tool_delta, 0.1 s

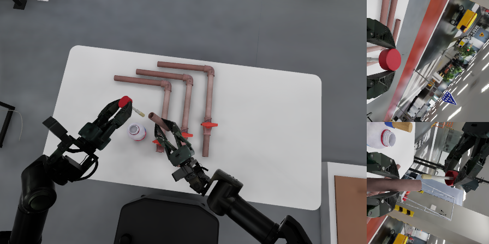R -82 786 164, -55 -3 83, 79 -33 52, 25. L -181 675 206, 57 19 80, 72 -58 -38, 42. Camera 964, 0 98 21, 100 0 0

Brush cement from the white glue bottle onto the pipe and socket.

R490506488499496503475 L507499497496499508458
